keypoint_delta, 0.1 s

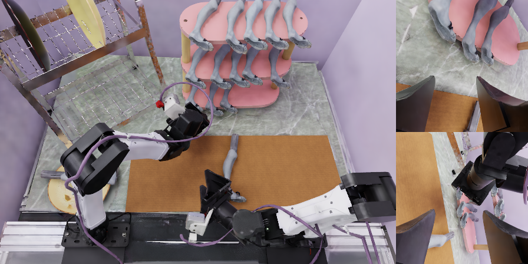R 39 781 301, -72 11 68, 16 -94 32, 67. L 20 853 563, 15 45 88, 72 -66 21, 59. Camera 944, 2 86 52, 100 -3 0

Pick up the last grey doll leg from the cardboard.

R500500500501496501499504498 L522479485529537474506524480
